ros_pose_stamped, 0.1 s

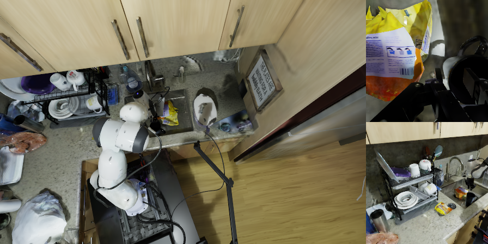R 408 -330 203, -12 -17 -98, -89 46 3, 35. Camera -156 -297 1464, 34 -15 -93, -40 -92 0
pose: {position: {x: 0.4085, y: -0.3305, z: 0.2034}, orientation: {x: 0.520, y: -0.848, z: 0.042, w: 0.096}}
gripper: {position: 0.0355}

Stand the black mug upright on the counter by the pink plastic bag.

pose: {position: {x: 0.4150, y: -0.3163, z: 0.2055}, orientation: {x: 0.522, y: -0.846, z: 0.035, w: 0.100}}
gripper: {position: 0.0359}
